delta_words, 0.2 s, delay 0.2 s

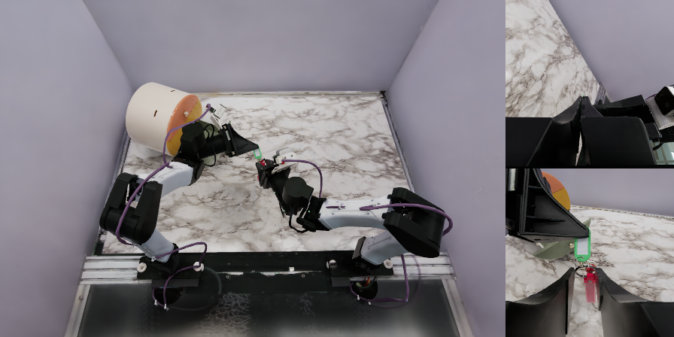R 34 747 449, -41 1 91, 91 9 41, 30. L 0 724 502, 92 3 39, 24 -84 -49, 2. Camera 954, 0 87 50, 100 0 0

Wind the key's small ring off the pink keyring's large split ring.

R left 1 down 7 near 3 tipaway 7 ccw 3 tipright 14 close 11 L right 1 up 4 away 2 tipnear 1 cw 4 tipright 2 close 2
